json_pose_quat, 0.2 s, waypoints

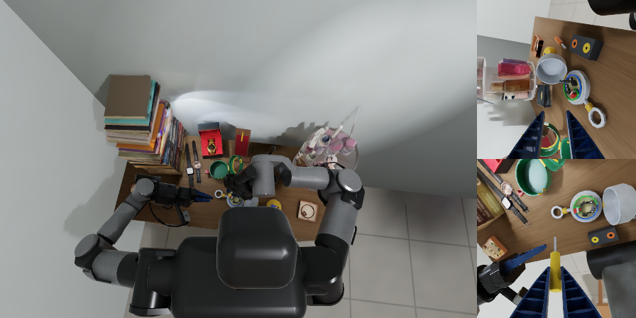R 262 31 250, 1 36 -93, -50 -81 -32, 13. L 258 128 132, -5 -89 -45, -24 45 -86, 25. Camera 70 10 1239, 32 -1 -95, 1 -100 1
{"right": {"position": [0.262, 0.031, 0.250], "rotation": [0.179, -0.949, 0.254, 0.043], "gripper": 0.013}, "left": {"position": [0.258, 0.128, 0.132], "rotation": [0.082, 0.089, -0.846, 0.519], "gripper": 0.025}}

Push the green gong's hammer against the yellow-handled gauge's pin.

{"right": {"position": [0.259, 0.000, 0.241], "rotation": [0.161, -0.898, 0.406, 0.050], "gripper": 0.000}, "left": {"position": [0.255, 0.105, 0.118], "rotation": [0.013, -0.060, -0.871, 0.488], "gripper": 0.026}}
